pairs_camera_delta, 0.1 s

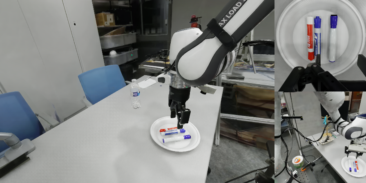R 165 127 524, 5 91 42, 13 41 -90, 68. Camera 469, -7 -89 -44

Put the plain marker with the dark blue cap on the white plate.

position x=+8 y=-24 z=-13 rotation rx=+1.0 ry=+0.4 rz=-0.9 grip=+20
